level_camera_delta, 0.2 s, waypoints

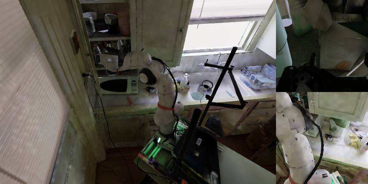R -162 772 1281, 45 48 75, 86 0 -51, 87. Camera 1197, 0 69 73, 100 0 0

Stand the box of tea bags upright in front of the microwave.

R507501511500500501501
